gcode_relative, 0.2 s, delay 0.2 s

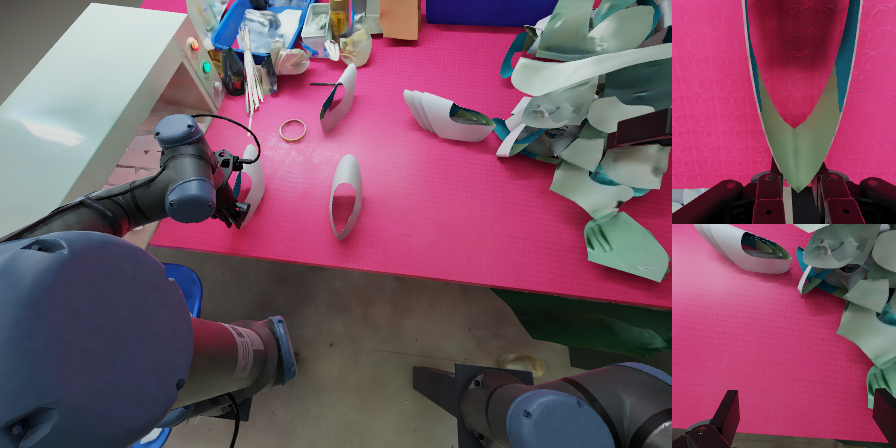R 372 -358 426, 46 1 -89, 4 -100 1, 87. L 363 344 57, -16 1 -99, -5 -100 0, 20. Camera 88 0 764, 38 9 -92, 10 -99 -6

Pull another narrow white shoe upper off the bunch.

T2 G91 G1 X0.0 Y0.0 Z0.0 A0.1 B0.3 C0.3 S48.1
